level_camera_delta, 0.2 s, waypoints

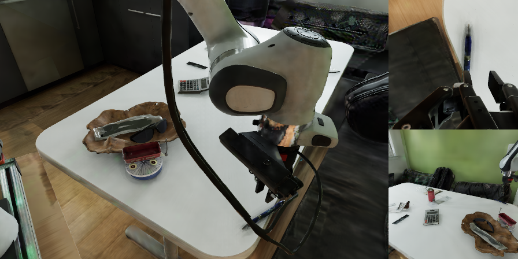R 156 473 390, -2 100 1, -55 -2 84, 28. Camera 563, 0 61 79, 100 0 0

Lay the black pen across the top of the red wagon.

R507546499499499498499
